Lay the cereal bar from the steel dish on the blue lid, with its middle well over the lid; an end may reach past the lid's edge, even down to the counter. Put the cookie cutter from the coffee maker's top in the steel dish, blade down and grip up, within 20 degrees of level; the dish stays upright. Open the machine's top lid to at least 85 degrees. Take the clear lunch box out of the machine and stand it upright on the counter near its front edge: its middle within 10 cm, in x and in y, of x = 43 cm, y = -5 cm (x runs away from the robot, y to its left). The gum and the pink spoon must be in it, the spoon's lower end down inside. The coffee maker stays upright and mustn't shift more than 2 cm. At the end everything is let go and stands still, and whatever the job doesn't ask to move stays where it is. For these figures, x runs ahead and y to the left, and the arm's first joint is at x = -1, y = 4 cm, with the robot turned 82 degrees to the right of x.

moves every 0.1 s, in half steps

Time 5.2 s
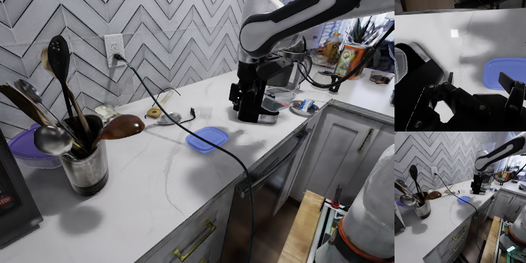C533 R548592431506600507428509431088e609493330

R522496496500506500476
R545492494499514502476
R593484487498528503479
R635474477498538503488
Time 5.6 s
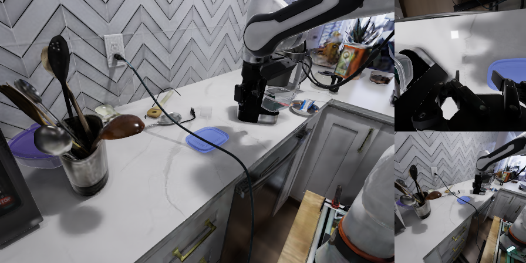C533 R554592432506600506423508436065e611493328

R668466472498546506500
R680462471498552506500
R684466483498554506500
R681472496498556506500
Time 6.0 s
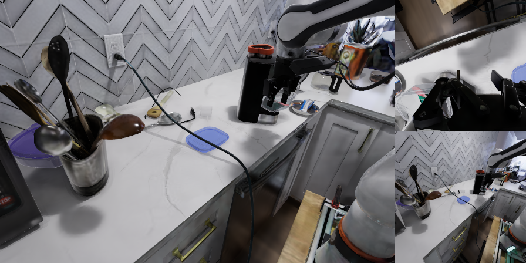C533 R577588431504600503411505455064e618494320

R674480520497556505500
R668486537498558503500
R658492562496556502500
R651492584494556501500
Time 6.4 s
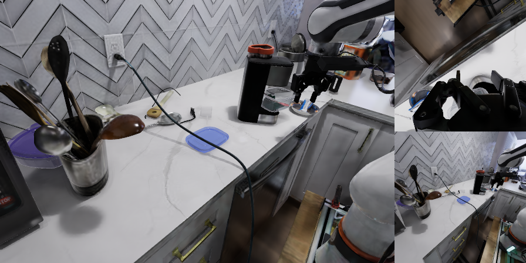C533 R606585437499600502401500485064e620495318

R641498609493556500500
R633504625492556502500
R617518643491558503500
R608528656491558503500
